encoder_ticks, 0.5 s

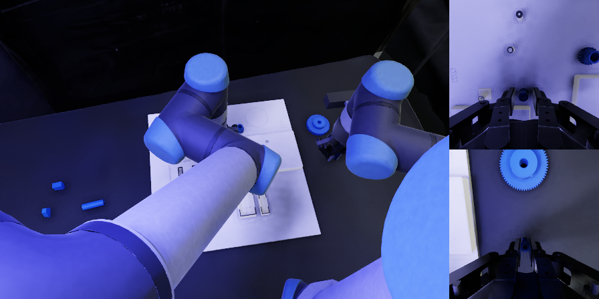R joints -213 -83 135 -142 -90 -26, 401 -351 39, 0 0 -100, -12 -99 0, 12. L joints -225 -63 107 -134 -90 -38, 501 -60 31, 0 0 -100, -12 -99 0, 25. Camera 146 8 748, 43 -12 -90, -26 -97 1
-377,1104,3586,433,1024,1749,12,-514,1334,3267,521,1025,1616,25

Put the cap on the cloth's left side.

-375,1083,3577,463,1024,1751,24,-514,1333,3271,519,1025,1616,0
